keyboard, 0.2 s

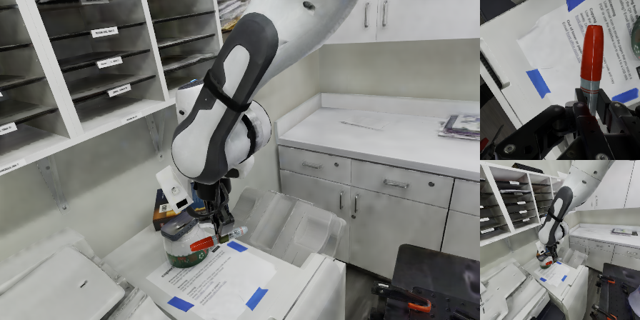R -104 469 556, -3 100 -1, -42 0 91, 18. Camera 622, -6 46 89, 99 13 0

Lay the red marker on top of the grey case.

> a33 r8 w28 q7 x18
